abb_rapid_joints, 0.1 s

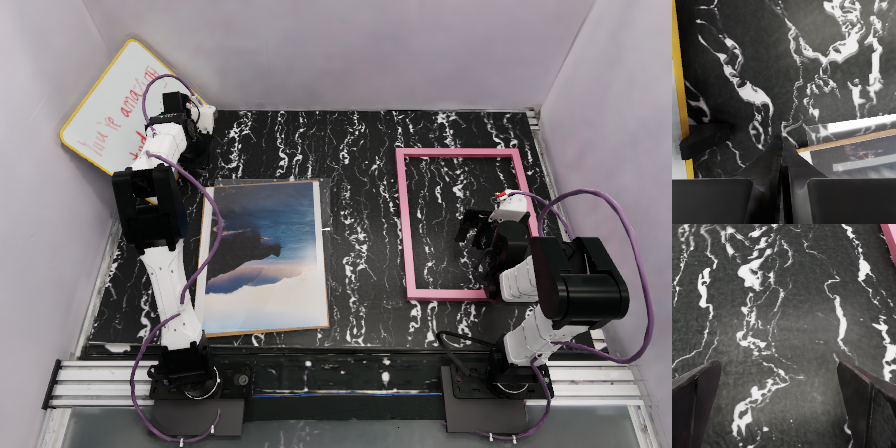R joints 0 93 13 62 4 4, 359 -319 55, 95 -8 -30, -9 -100 -3, 87. L joints 8 132 110 -41 8 17, 522 370 50, 47 -6 -88, -16 -99 -1, 0. Camera -189 33 957, 51 0 -86, 0 -100 0
T_ROB_R: MoveAbsJ [-0.1,92.7,12.8,61.6,4.1,4.2], vmax, fine, tool0;
T_ROB_R: g_MoveTo 87.2;
T_ROB_L: MoveAbsJ [8.2,132.2,110.3,-41.3,7.5,16.9], vmax, fine, tool0;
T_ROB_L: g_MoveTo 0.0;

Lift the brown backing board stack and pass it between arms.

T_ROB_L: MoveAbsJ [8.4,132.6,110.8,-42.2,8.3,17.3], vmax, fine, tool0;
